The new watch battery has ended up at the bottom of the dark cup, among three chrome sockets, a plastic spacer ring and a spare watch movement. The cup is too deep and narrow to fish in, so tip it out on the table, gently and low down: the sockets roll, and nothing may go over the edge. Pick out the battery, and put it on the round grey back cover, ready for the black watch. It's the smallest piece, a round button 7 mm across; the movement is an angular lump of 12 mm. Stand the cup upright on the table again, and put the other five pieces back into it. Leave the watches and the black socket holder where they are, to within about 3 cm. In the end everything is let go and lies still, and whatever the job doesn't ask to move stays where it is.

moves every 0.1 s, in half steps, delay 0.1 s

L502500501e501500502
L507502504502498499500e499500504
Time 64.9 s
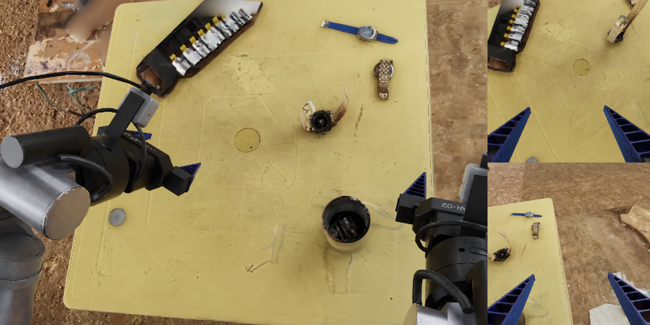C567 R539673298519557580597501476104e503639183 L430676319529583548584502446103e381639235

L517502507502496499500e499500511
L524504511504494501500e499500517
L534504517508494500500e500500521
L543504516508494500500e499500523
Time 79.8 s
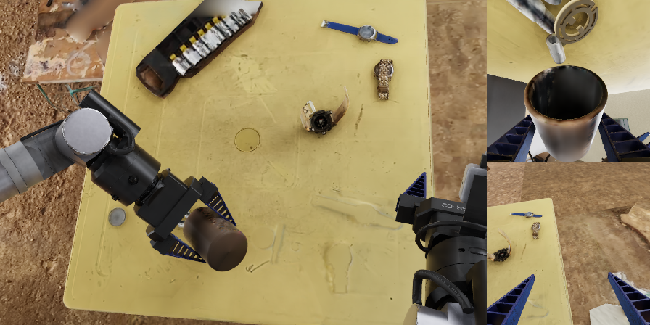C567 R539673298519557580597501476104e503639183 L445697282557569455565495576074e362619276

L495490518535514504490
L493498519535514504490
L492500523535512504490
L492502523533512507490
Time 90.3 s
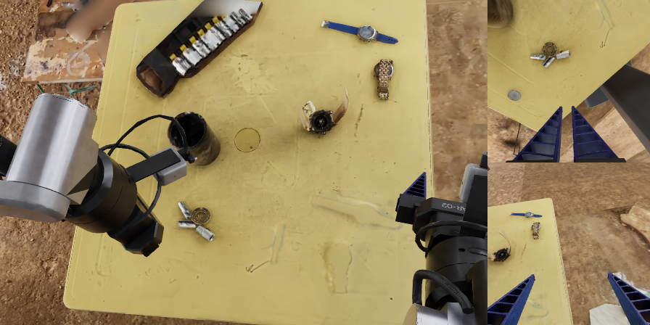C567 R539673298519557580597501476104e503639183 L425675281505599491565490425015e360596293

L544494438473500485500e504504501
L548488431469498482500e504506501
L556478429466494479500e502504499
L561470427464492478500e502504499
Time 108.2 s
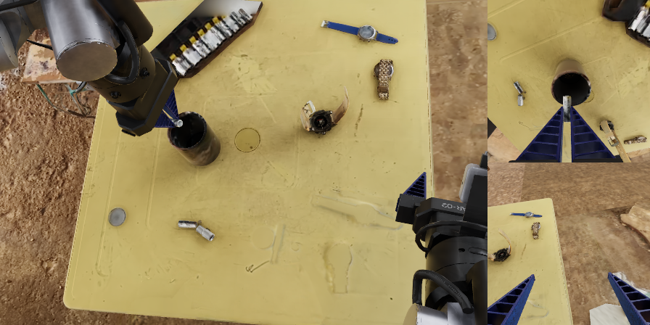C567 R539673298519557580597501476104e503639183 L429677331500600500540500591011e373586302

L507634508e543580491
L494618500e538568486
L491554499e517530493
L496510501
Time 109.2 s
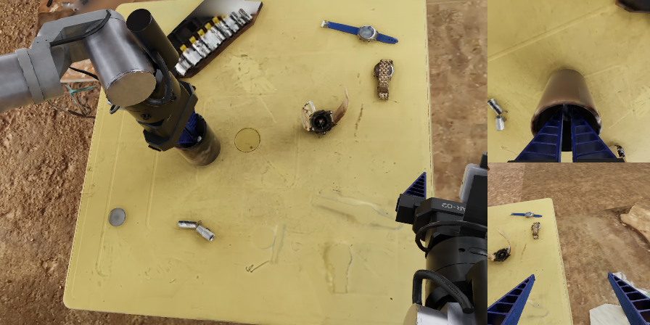C567 R539673298519557580597501476104e503639183 L430698332500600500540500591015e379597301

L500450500500468500500
L502436493504474513500
L502432485507484529500
L501432454508490533500
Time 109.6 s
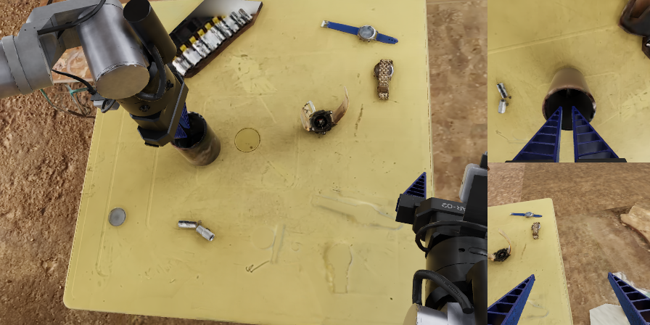C567 R539673298519557580597501476104e503639183 L429688331492600501522501597016e378593302

L496434426506490534500
L499464448502496520500
L506490486
hold
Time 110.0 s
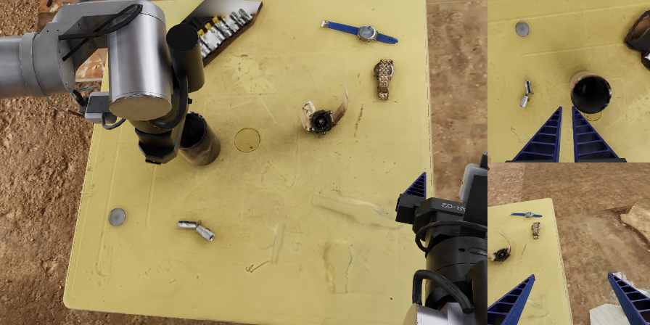C567 R539673298519557580597501476104e503639183 L429678321474596503516501599016e385589305

hold
hold
L499516490501498502500e506508500
L500556460500494508500e524530495
L499598421498494515500e546554488
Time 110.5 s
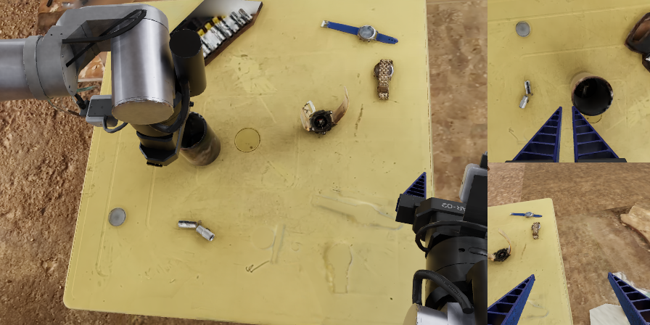C567 R539673298519557580597501476104e503639183 L429681319472596504514500599016e386591305

L494622393499494517500e556568479
L489618390501496516500e556568472
L487594404502498514500e548558473
L491558438502500508500e531536480
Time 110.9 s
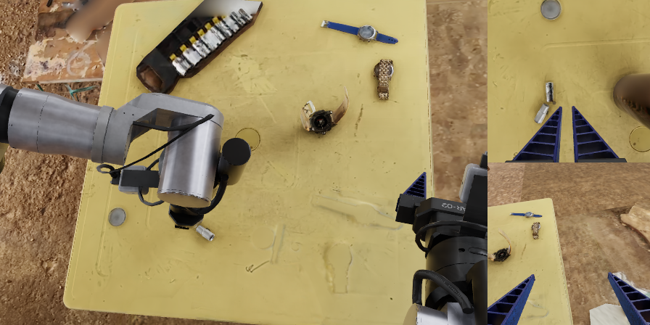C567 R539673298519557580597501476104e503639183 L428703299462592503510501599016e396603301

L494522475e512514492
L497504497
hold
hold
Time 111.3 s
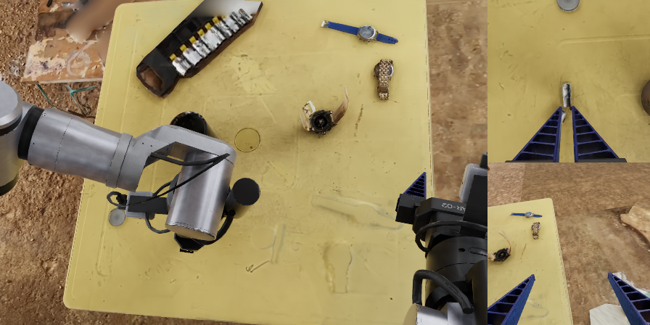C567 R539673298519557580597501476104e503639183 L428708294460592504510500599016e400607299

hold
L498504501500500500505
L496508501500500500505
L496508501
L496508499
L498508499
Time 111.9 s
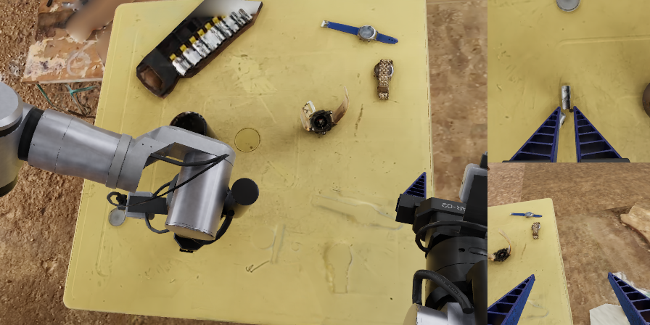C567 R539673298519557580597501476104e503639183 L427710294460592504510500599020e399607299

L496508499
L496508501
L496508499
L496508499
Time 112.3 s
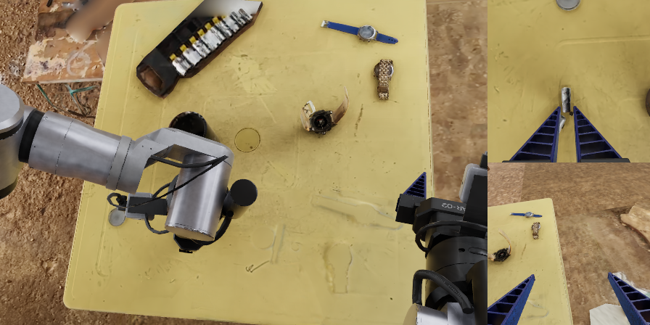C567 R539673298519557580597501476104e503639183 L426711294460592504510500599020e399608298

L498510499
L498510499
L498506499501498502500
hold
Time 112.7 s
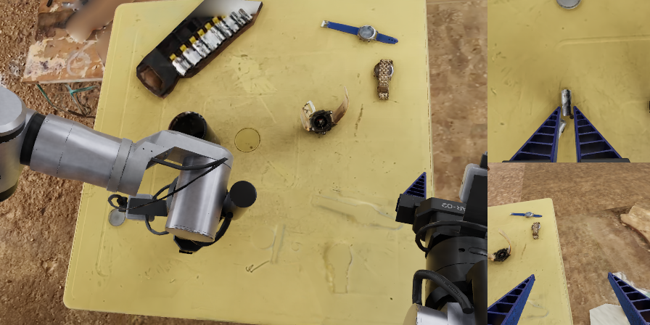C567 R539673298519557580597501476104e503639183 L426713294460592504510500600020e399608298

hold
hold
hold
L500500500500500500480
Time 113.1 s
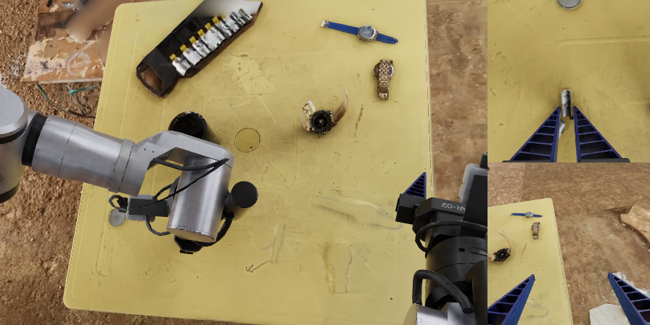C567 R539673298519557580597501476104e503639183 L426713294459591504509500600020e399609297

L500500500500500500480
L500500500500500500489
L500500500500500500489
L500500500500500500489
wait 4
L501482504
L500466508
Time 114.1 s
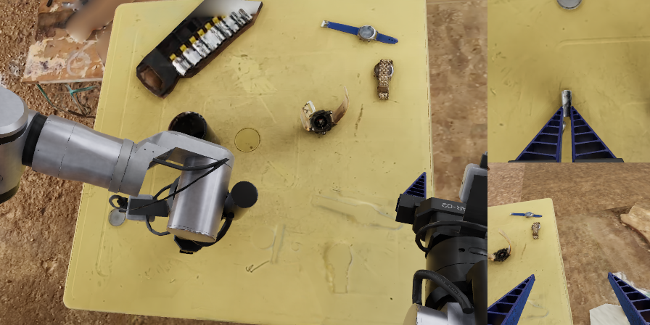C567 R539673298519557580597501476104e503639183 L425712294459591504509500600012e399608298

L507442531496514489490
L510426547492526480490
L512424561493528477490
L515430562493528477490
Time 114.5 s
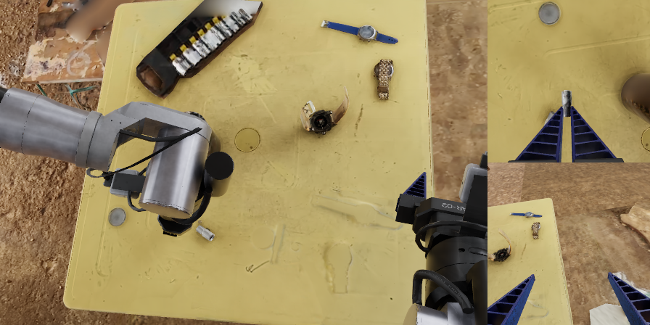C567 R539673298519557580597501476104e503639183 L426701301468594504521503598012e391599302

L515434569493530477490
L516436573493530477490
L515440575494528479490
L513442582495526478490
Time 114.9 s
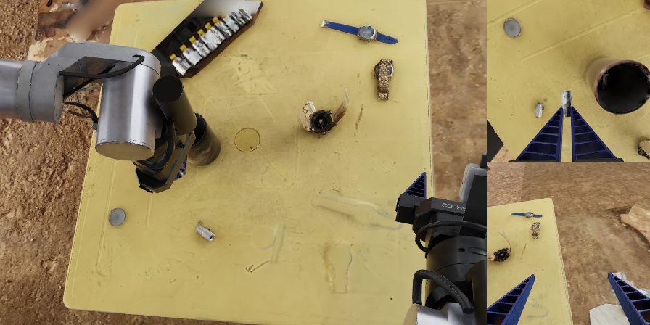C567 R539673298519557580597501476104e503639183 L428688314484599503544504590012e380587305

L513444584495526478490
L511446584494526479490
L508468554498512486490
L501488525
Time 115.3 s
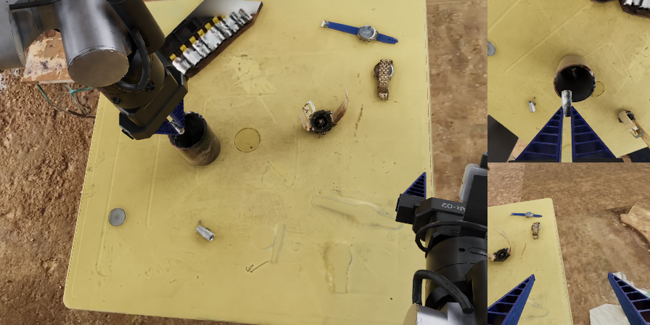C567 R539673298519557580597501476104e503639183 L431677329499600500561501579012e376581305

hold
hold
L503526503e508516500
L503586510e525552499
L494634508e538582493
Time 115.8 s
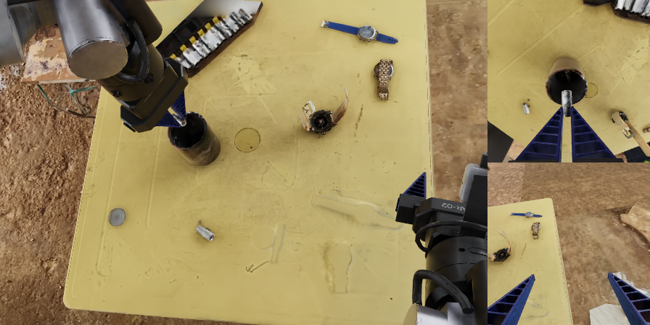C567 R539673298519557580597501476104e503639183 L432681331501600501561499579012e376583304

L485616500e530570489
L487552500e513532494
L497510503
hold
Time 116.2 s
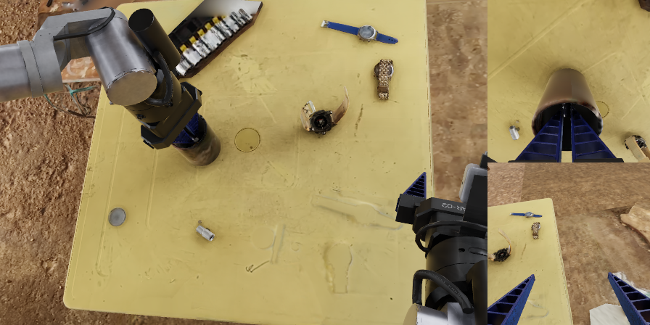C567 R539673298519557580597501476104e503639183 L430699331500600500561500579012e381593303

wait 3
L501494502500500500514
L501490502500500500505
L500470500500516500500
L500452500500532500500
